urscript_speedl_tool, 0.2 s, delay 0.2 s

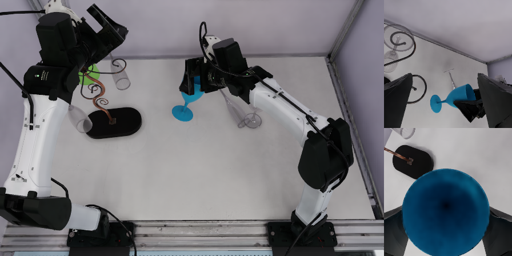R -11 713 587, -62 53 58, 78 37 50, 82. L -225 525 583, 16 28 95, 81 -59 4, 90. Camera 958, -2 86 51, 100 3 0

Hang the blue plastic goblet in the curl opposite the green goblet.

speedl(in_tool([0.173, 0.028, -0.227, 0.25, 0.58, 1.23]), a=5) # right
rq_move(62) # right
speedl(in_tool([-0.227, 0.099, -0.044, -0.49, -0.16, -1.10]), a=5) # left
rq_move(1) # left
